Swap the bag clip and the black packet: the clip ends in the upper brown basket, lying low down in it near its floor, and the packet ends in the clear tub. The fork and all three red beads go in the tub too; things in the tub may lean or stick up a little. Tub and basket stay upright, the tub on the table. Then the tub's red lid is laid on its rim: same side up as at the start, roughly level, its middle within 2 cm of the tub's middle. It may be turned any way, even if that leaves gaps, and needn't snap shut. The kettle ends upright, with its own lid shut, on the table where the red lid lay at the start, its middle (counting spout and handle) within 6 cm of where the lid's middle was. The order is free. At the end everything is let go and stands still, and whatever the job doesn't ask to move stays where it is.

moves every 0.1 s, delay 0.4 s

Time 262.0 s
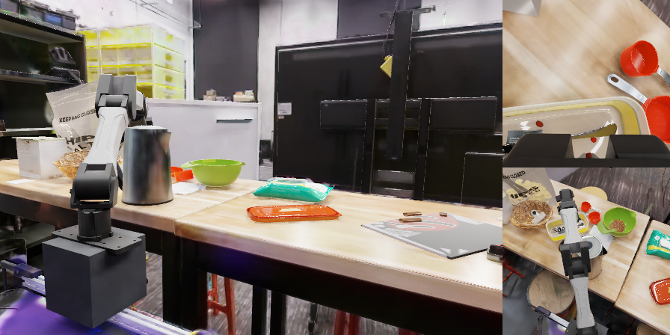C508 R406547564505587549597485518006

R508529501497501496500
R508525501498501496500
R508521500498501496514
R508520500498501496514
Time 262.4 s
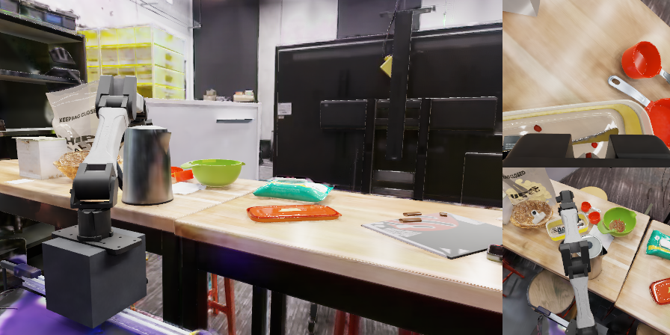C508 R406549565505587550597485518006

R508521499498501496509
R508521499498501496500
R507519499497500496500
R504513499498500497500
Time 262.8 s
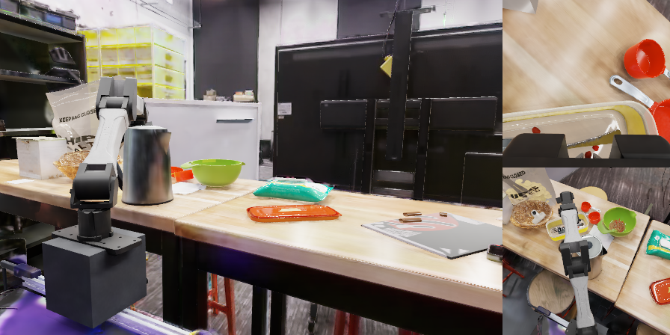C508 R406550565505587550597485518016

R502505500
R501496502
R500494502
R500494501
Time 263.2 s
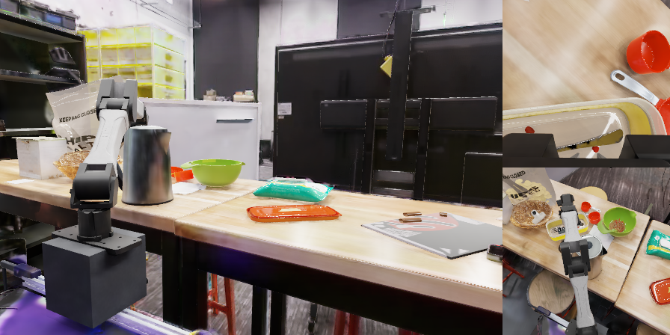C508 R407555565507588548597482518020

R499495501
R500495500
R499495500
R499495500
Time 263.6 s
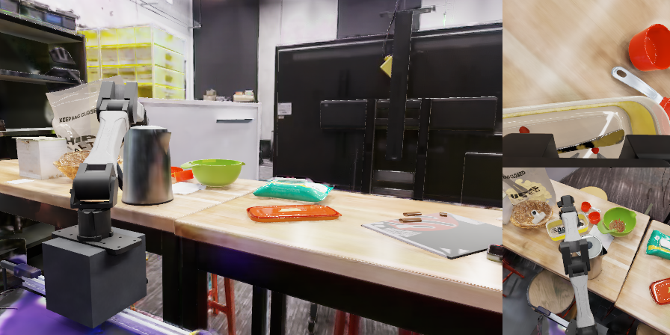C508 R408557565509588547596481518020

R499495500
R500495500
R500495500
R500496500
R499496500
R499496500
R500496500
R500496500
R500496500
R499483497
R499470494502500501500
R499453489
R499441486502500501500
R503440482501502501500
R505444479500503502500
R518464473497507503500
R528481470494511504500
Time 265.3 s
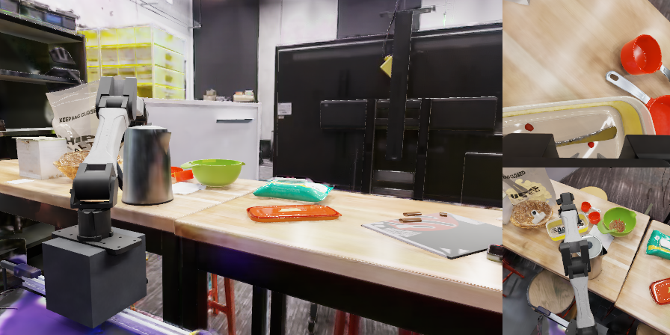C508 R408549564508586550597481518020

R537497468492515505500
R544509467490517506500
R544514467489517507500
R540512468490516508500
